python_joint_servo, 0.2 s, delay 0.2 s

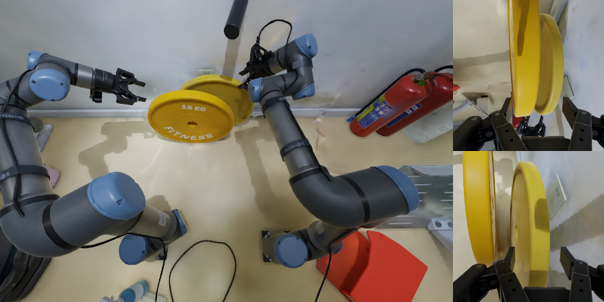R joints -76 -107 -78 -56 126 -66, 683 -114 408, 24 66 -72, 97 -11 21, 61. L joints -58 -97 -77 -113 43 -58, 586 287 441, 22 -73 -64, 98 19 12, 68. Camera 73 -65 1026, 40 1 -92, 1 -100 -1
right.servo_j([-1.323, -1.874, -1.358, -0.985, 2.195, -1.147])
right.gripper.move(0.061)
left.servo_j([-1.007, -1.698, -1.347, -1.980, 0.750, -1.017])
left.gripper.move(0.068)

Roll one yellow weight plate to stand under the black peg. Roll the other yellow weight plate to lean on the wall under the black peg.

right.servo_j([-1.307, -1.888, -1.367, -0.955, 2.187, -1.130])
right.gripper.move(0.060)
left.servo_j([-0.870, -1.739, -1.506, -1.969, 0.731, -0.821])
left.gripper.move(0.069)
